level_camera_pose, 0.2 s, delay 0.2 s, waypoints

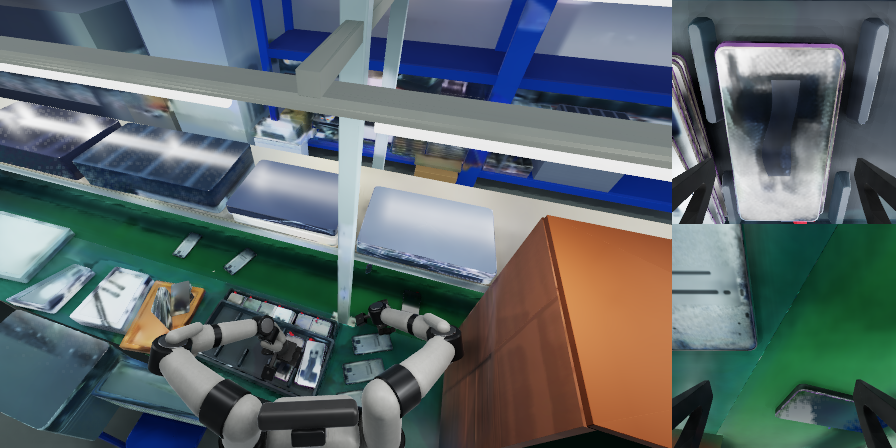R 211 1204 527, 29 96 4, -14 0 99, 89. L -196 1174 381, 0 100 0, -94 0 33, 88. Camera 1264, 0 74 67, 100 0 0
R553801382529596504486500599089 L451794345500600500406500533088

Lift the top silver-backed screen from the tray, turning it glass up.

R553801382528596504486500599090 L451796345500600500406500533090
